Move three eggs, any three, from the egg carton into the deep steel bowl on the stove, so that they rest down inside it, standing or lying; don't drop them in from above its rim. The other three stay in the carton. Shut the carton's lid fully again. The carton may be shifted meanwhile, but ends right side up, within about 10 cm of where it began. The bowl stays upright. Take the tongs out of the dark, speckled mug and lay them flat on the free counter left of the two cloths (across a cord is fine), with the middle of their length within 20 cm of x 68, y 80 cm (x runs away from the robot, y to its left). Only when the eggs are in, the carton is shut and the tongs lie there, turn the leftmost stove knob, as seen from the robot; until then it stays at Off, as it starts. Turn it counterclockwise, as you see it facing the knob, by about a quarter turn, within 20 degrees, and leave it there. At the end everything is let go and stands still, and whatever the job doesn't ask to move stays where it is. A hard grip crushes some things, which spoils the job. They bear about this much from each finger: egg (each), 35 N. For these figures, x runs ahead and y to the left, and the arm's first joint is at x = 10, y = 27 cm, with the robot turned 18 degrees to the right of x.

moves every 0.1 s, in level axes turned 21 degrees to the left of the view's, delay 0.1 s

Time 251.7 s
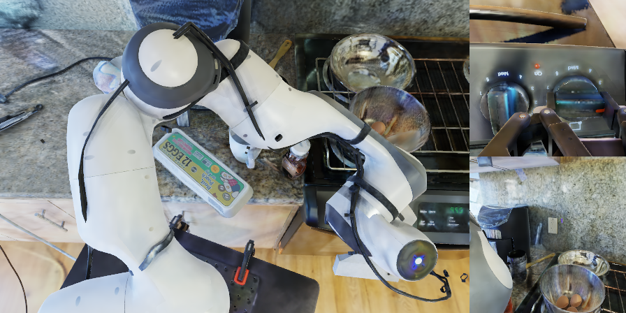C520 R478604286517587545410496542050e393493334

R501499501500493495490
R501499501501496496490
R501499501501497497521
R500499501502498497521
R500499501502498498521
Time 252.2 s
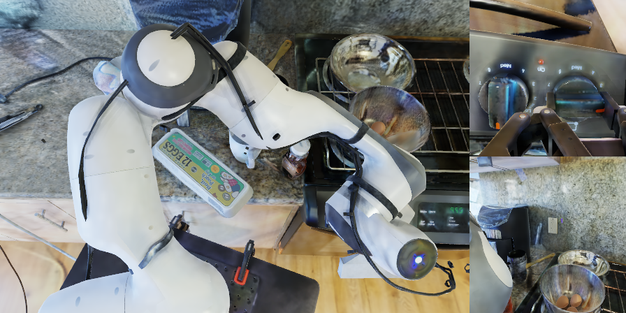C520 R478604287517587546406500535054e393494335

R498501500501499499513
R497502499
R498502500
R498501500
hold
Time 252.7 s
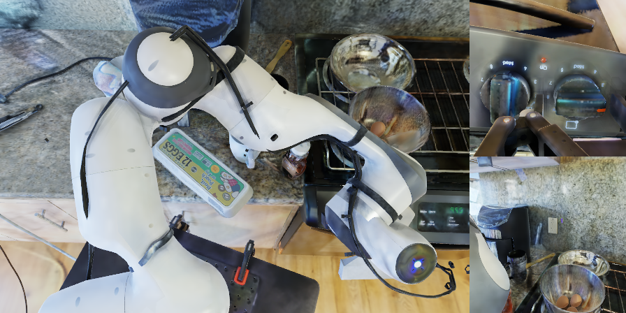C520 R478604286518587546406502534071e393497336

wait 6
R498493497
R497486494
R495477489
R492470486
R489463482
R486458480
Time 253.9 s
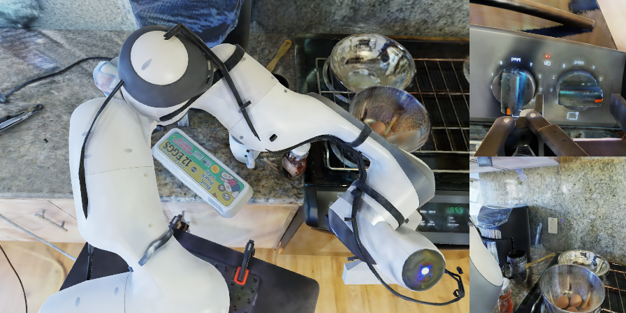C520 R478598283520586546406503535071e392496336

R487462483
R488468486
R490481493
R492490497
R493496500
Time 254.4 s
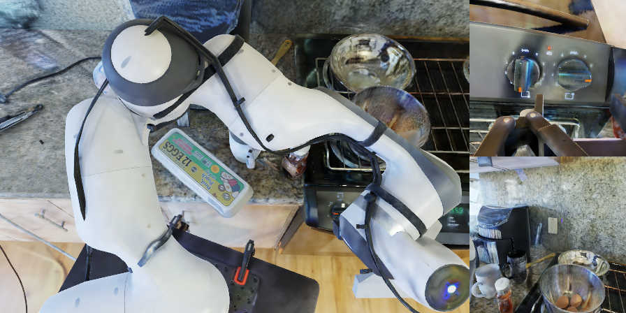C520 R476586277520586546407503536071e392492334

R493499501500498502500
R494499501
R494499501
R496498500
R498498500
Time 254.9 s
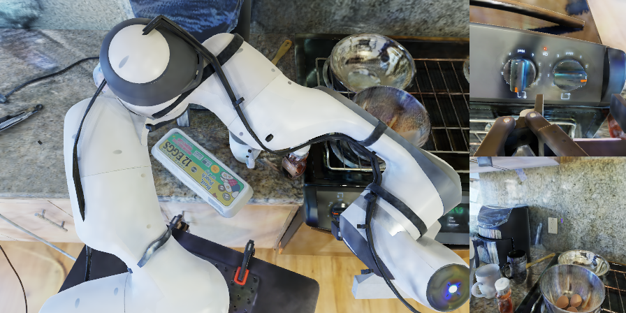C520 R475586277519587546406502535071e391491334

hold
hold
hold
R501501498
R501501498
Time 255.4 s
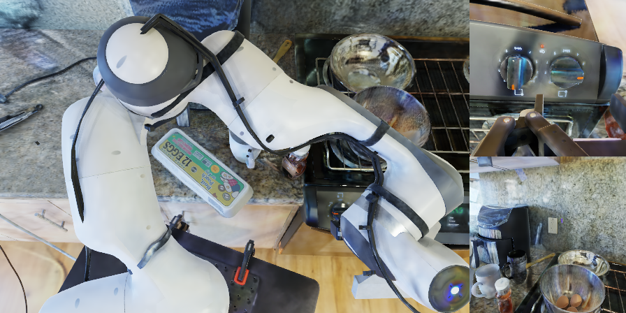C520 R474586277518586547406501534071e391489333

R501501498
R501501498
R501501498
hold
hold
hold
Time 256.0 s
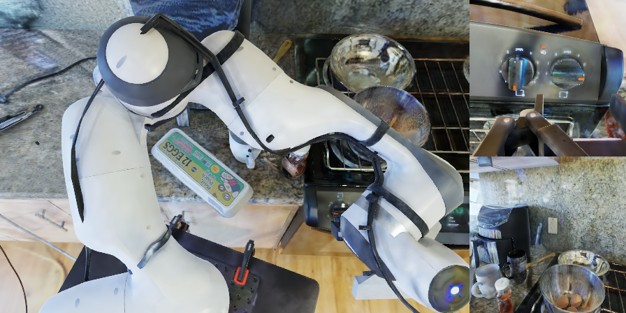C520 R474586277518586547406501534071e391489333

hold
hold
hold
hold
hold
